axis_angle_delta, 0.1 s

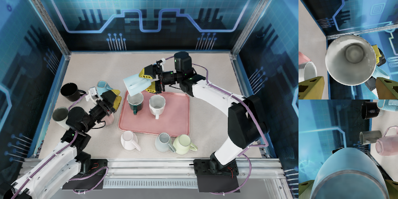R 315 31 261, -3 98 -17, -7 -17 -98, 75. L 251 135 248, 73 -68 4, -13 -9 99, 60. Camera -115 0 850, 50 1 -87, 0 -100 -1

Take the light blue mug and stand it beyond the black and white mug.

right position: 0.2 0.2 3.0; rotation: 0.97 -0.03 0.23 5.8; gripper: 5.3
left position: 0.0 0.1 0.2; rotation: 0.22 -0.91 0.34 0.4; gripper: 6.0
